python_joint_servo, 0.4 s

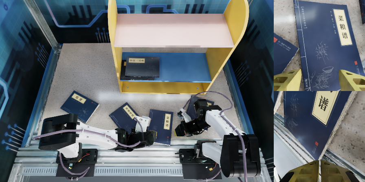R joints 1 65 25 -60 -41 -14, 97 -193 47, -15 65 -75, 16 -73 -66, 0. L joints -85 92 41 -1 -28 -61, 110 -53 54, 51 -50 -70, -35 -87 36, 47. Camera -167 -3 945, 50 1 -86, 0 -100 -1
right.servo_j([0.026, 1.141, 0.440, -1.043, -0.711, -0.251])
right.gripper.move(0.000)
left.servo_j([-1.481, 1.603, 0.716, -0.020, -0.484, -1.072])
left.gripper.move(0.047)

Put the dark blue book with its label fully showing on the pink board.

right.servo_j([0.026, 1.136, 0.440, -1.043, -0.711, -0.246])
left.servo_j([-1.481, 1.601, 0.709, -0.009, -0.498, -1.077])
left.gripper.move(0.046)
